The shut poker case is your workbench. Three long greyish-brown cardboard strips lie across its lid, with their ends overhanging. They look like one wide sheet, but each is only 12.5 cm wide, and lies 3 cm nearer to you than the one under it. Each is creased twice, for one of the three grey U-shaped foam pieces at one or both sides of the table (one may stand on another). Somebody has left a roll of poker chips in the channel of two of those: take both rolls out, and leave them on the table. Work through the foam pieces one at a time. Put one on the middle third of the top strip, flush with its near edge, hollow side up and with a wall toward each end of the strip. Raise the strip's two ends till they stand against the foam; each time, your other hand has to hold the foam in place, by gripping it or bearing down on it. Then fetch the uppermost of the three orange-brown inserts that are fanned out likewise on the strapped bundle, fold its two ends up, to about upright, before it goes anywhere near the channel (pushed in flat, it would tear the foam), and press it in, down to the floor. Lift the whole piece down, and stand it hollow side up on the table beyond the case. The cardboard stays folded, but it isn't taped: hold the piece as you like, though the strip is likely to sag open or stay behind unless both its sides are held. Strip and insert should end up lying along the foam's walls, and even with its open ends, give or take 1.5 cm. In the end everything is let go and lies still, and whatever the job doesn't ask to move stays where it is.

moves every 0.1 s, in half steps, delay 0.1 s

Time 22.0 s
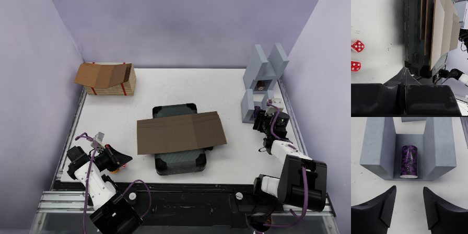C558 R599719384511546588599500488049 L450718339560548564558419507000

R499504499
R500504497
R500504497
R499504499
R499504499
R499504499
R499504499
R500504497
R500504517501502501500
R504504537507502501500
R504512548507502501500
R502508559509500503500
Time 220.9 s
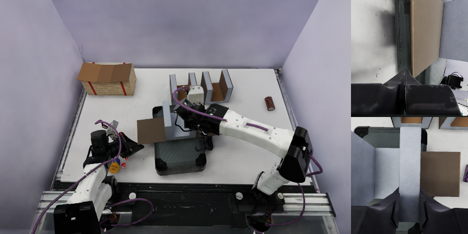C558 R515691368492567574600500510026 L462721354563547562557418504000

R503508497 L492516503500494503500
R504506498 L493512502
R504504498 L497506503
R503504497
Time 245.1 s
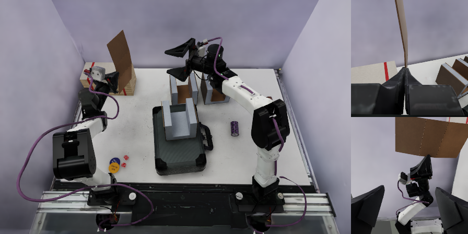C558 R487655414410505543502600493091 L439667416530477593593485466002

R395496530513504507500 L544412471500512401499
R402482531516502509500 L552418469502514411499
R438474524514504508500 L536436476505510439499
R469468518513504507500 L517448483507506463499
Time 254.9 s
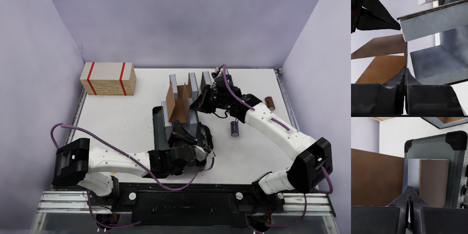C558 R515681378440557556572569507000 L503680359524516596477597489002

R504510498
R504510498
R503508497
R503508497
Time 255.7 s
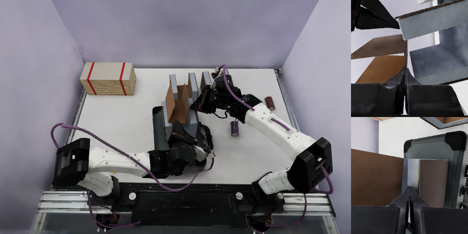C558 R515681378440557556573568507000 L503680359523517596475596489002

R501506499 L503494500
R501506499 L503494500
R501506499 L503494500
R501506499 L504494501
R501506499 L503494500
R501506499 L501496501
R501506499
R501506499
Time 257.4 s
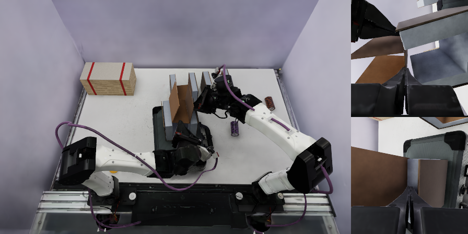C558 R515681378441558556573568507000 L507681359523517596474596489002

L508514500501502493499
L507526498503502491499
L504540498502502486499
L500554497504500482499
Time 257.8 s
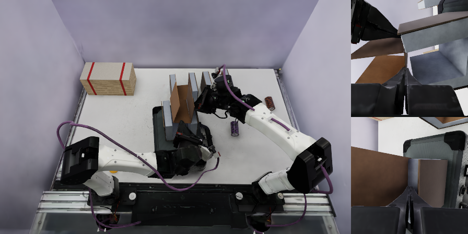C558 R515681378441558556573568507000 L508682359523515596479597490002

L498570496505500472499
L497578494505500460499
L498578496505502457499
L498568496505504457499
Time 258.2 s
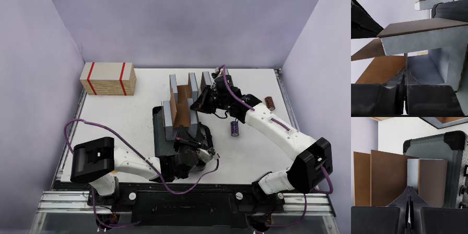C558 R515681378441558556573568507000 L507693359523510597491599492001

L497564500501504473499
L496562502500504489499
L493544502
L494530500
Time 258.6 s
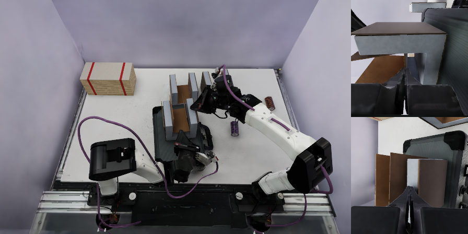C558 R515681378441558556573568507000 L507701359523507597500600493001

L494520497
L496514499
L494514497499506501514
L494516497499506501508
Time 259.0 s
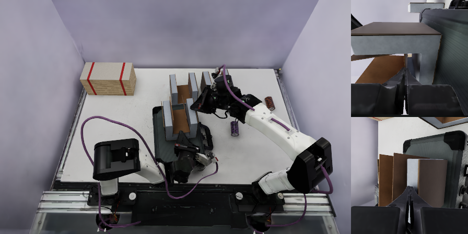C558 R515681378441558556573568507000 L507701359523506597500600493002

L496514499497504503507
L496508499
L497504500
L496504502
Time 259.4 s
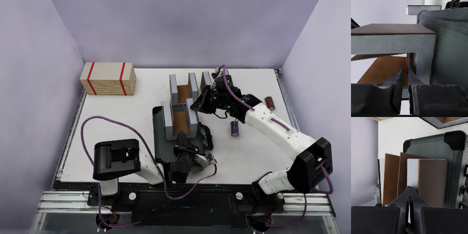C558 R515681378441558556573568507000 L507703359526507596500600492010

L496502502
L491504486500496503500
L488504472500492506500
L490500455500494506500
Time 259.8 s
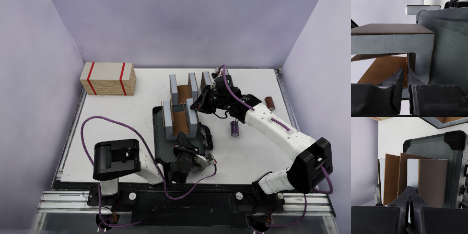C558 R515681378441558556573568507000 L507704358526508596499600492010

R499500501 L494494442502494504500
R497494503501498501500 L497486448500496500500
R496488504503500503500 L497476459501496496500
R497484503 L495474479501494493500
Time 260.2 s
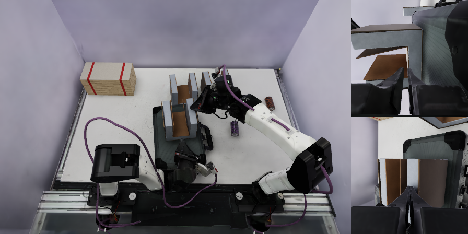C558 R515681378441558556573568507000 L508705350528510595495600491010

R497482503 L495476490501492493500
R500474500499500499500 L496478499503492494500
R500462497497500497500 L497478497503494494500
R494436503 L500476497504494493500
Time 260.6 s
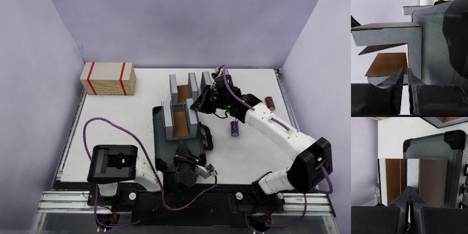C558 R515681377442560555574567505000 L508705349528510596496599491010

R489412509506500503500 L500476497504494493500
R486414512511500505500 L501476499503494494500
R482418516517500511500 L503478500503496494500
R481422520523502514500 L504482498
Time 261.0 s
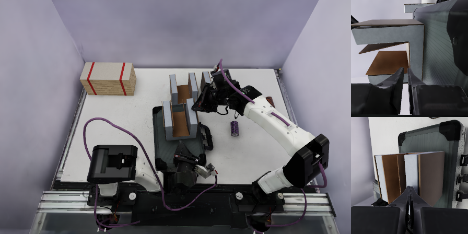C558 R517680375445568549578563499000 L507703349525508596498600492010

R478422523526502516500 L501494499
R475416529527502518500 L501500499
R474414530529502519500 L503502500
R475418529527502518500
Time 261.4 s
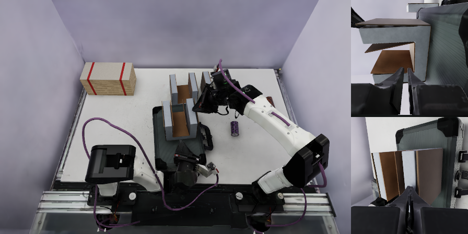C558 R516678375445568549578563500000 L507702349525507597499600493010

R481438526523502516500
R488456522519502512500
R492466517514502511500
R495474511512502508500 L501504501
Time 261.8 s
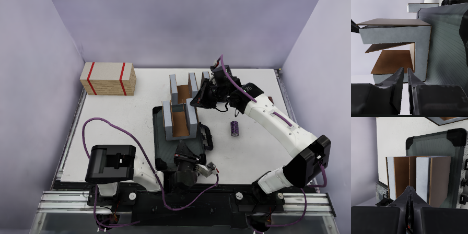C558 R514673378443562554575566504000 L507701349525507597499600493010

R497480506507500507500 L501504501
R499490501 L501504501
L501504501
R501508499 L501504501
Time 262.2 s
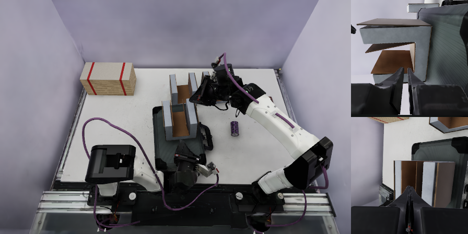C558 R514669379441557557573568507000 L507701349525507597499600493010

R501510499 L503504500
R501510499 L501504499
R503510497 L501504499
R501510499 L501504501
R501510499 L501504501
R501510499 L500504500
R500510497
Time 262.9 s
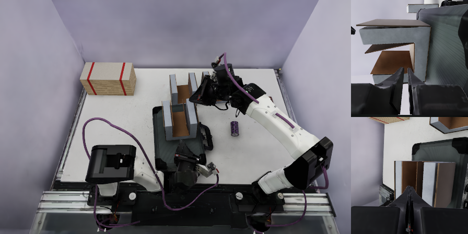C558 R514669379441557557573568507000 L508702349525507596499600493010

R500510497
R500510497
R501508499
R501510499 L497506497490500499500
R501508499 L496510496479500499500
R501508499 L496504493470500497500
R501508499 L493492493464500494500
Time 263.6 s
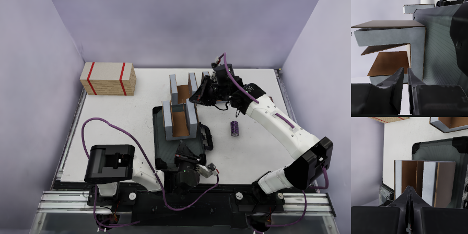C558 R514669378441558556573568507000 L509703348526513596498599487010

R500506500 L484488491460498495500
L477494489456496500500
L464488488457488495500
L453478491459478488500
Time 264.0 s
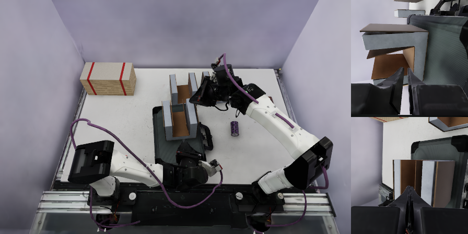C558 R514670378441558556573568507000 L511698347528529592505595469010

L439466495468462473508
L429456499476448461508
L425456498483440451513
L422456498487436449508
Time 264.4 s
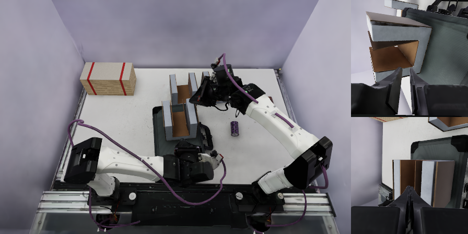C558 R514670378441559556574567507000 L507692345520539590527586456018

R506498506503504497500 L422458498490434449512
R510500512506508494500 L422460501492432451507
R528504482518514481514 L422460506489428445513
R544508451532520469508 L424458511486424440509
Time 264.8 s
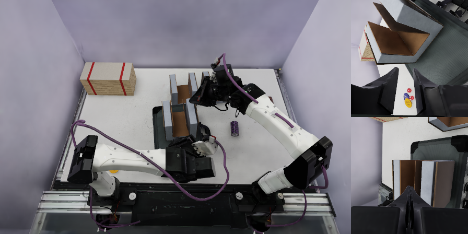C558 R515671379443559557575566506001 L501686343506545589562569462031

R556510415541522459511 L437458523476426433508
R561488398551522460500 L451462528467430427500
R563478413556524462510 L462464543460436426500
R566490427557530460507 L469462553456442425500
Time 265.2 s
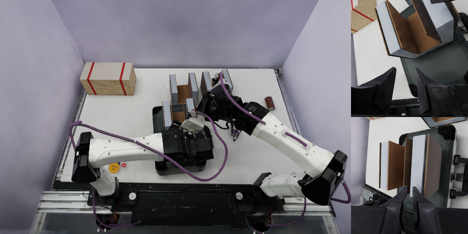C558 R519673361454556569584552514013 L496681348494557582591536481038

R554506452553532459518 L471454563461450427500
R543514469551534460513 L474448569467458430500
R527516495550534465526 L481466575480472451524
R514516508552534469517 L487482584491482469524
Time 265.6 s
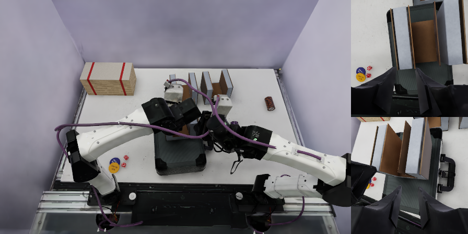C558 R521677350467547582593531519034 L492675361496572570600502504044

R499518518550530473529 L490496560497490486521
R489518520549528475518 L491502536498496496505
R485528516542520473529 L496500516
R482536508537516472518 L496498507
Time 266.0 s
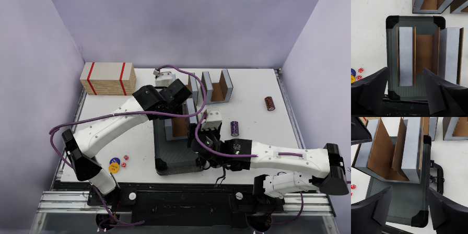C558 R517686350480536591598513516067 L491675368498573568600496508065

R492522506528512479513 L493498507
R502502504521510490500 L490498507
R510480507516510498500 L490498507
R513474507514510502500 L490498507
